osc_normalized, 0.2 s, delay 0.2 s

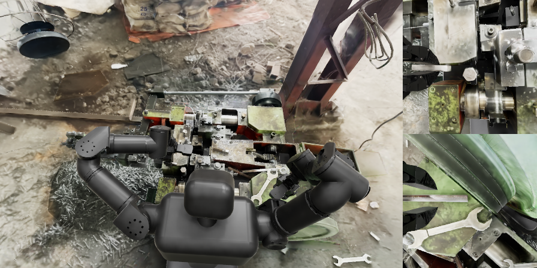R 222 -360 64, 0 1 -100, 76 65 0, 32. L 350 207 55, 1 0 -100, -100 7 -1, 11. Camera -179 20 1173, 55 2 -84, 6 -100 1

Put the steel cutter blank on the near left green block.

[0.000, 0.000, 0.000, 0.000, 0.000, 0.000, 0.30, -0.135, 0.038, -0.049, -0.005, -0.005, 0.224, 1.00]
